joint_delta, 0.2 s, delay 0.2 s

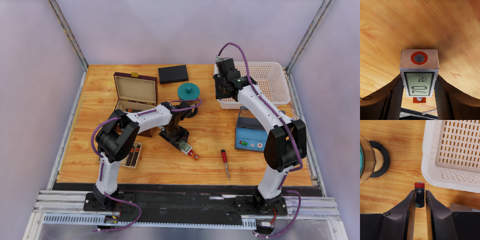R joints 22 103 90 -37 8 10, 437 -148 177, 64 11 -76, 15 -99 -1, 13. L joints -41 117 80 -51 3 -93, 260 20 21, -1 -6 -100, 78 -62 3, 40. Camera -167 0 976, 50 3 -86, 2 -100 -2

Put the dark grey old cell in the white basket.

R437613638457483477487 L501520497481484501460
